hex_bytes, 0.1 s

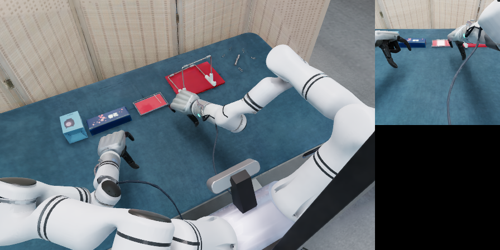R -3 872 698, -2 100 -7, -78 3 62, 99, tips -23 71 134, -35 159 136, -34 87 88, -48 86 75, -63 84 62. L -173 841 520, 62 77 14, -23 0 97, 99, tips 13 75 133, 27 164 136, 35 91 91, 42 91 65, 60 93 55. Camera 940, 0 80 60, 100 -1 0

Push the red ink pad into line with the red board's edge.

79571E75D7D185181601180080080080080080080080080080080080080080080080080080080080080001B800800800800800800800800800800800800800800800
